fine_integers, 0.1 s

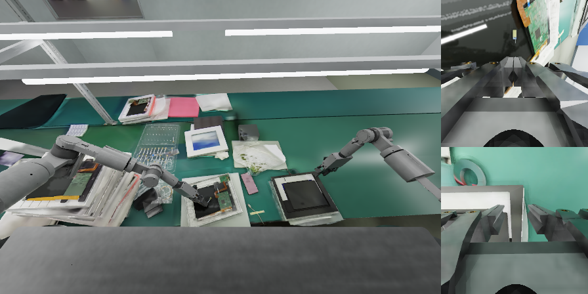R 516 -610 88, -1 1 -100, 13 -99 -1, 40. L 351 96 48, -22 -59 -78, -28 -72 63, 1. Base. Camera 106 -1 889, 61 1 -79, 0 -100 -1
51551,-61041,8805,-31266,-2102,81,4010,35089,9607,4786,24235,-4464,-1567,119,0,0,0

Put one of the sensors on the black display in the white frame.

51560,-61032,8806,-31268,-2103,89,4194,34640,9824,4424,24228,-4404,-1762,1334,0,0,4
